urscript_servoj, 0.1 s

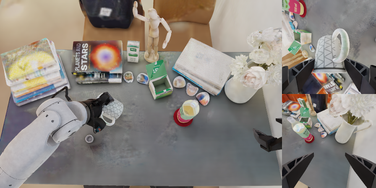R joints -9 39 -13 -126 59 30 27, 262 -414 225, 54 22 -81, 38 -93 0, 89. L joints 88 -43 -64 -124 54 -10 -67, 368 137 126, 40 -30 -87, -50 72 -48, 77. Camera 150 1 866, 34 -1 -94, 0 -100 1
servoj([-0.1557, 0.6840, -0.2308, -2.1966, 1.0238, 0.5312, 0.4708]) # right
rq_move(2) # right
servoj([1.5436, -0.7506, -1.1221, -2.1618, 0.9432, -0.1789, -1.1675]) # left
rq_move(35) # left

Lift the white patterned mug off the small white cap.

rq_move(0) # right
servoj([1.5353, -0.7536, -1.1091, -2.1610, 0.9600, -0.1740, -1.1676]) # left
rq_move(81) # left
